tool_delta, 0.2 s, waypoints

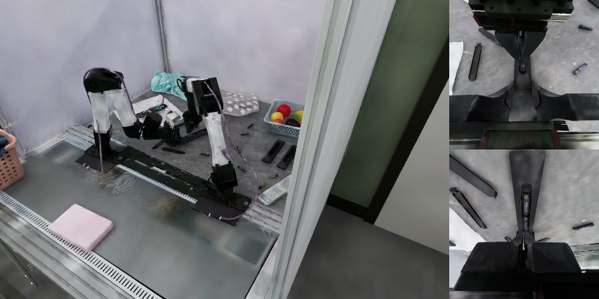R -171 857 1190, 2 100 6, 57 4 -82, 0. L -215 884 1153, 76 37 53, 57 0 -82, 44. Camera 902, 0 64 77, 100 0 0

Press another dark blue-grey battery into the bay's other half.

R499504513499500501500 L499500500500498500456
